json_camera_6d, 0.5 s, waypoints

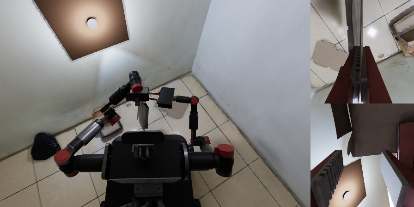R -37 -53 1088, -98 -12 17, -20 78 -59, 37. L -108 0 1076, -1 48 88, -100 -2 0, 1. Camera 1490, 0 -48 -88
{"right": {"position": [-0.037, -0.053, 1.088], "rotation": [0.056, 0.608, 0.792, -0.199, 0.784, -0.588], "gripper": 0.037}, "left": {"position": [-0.108, 0.000, 1.076], "rotation": [-0.020, 0.876, -0.482, -1.000, -0.021, 0.005], "gripper": 0.001}}

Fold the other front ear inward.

{"right": {"position": [-0.027, -0.027, 1.078], "rotation": [0.041, 0.537, 0.843, -0.202, 0.831, -0.519], "gripper": 0.054}, "left": {"position": [-0.110, -0.010, 1.081], "rotation": [0.158, 0.865, -0.476, -0.987, 0.137, -0.079], "gripper": 0.000}}
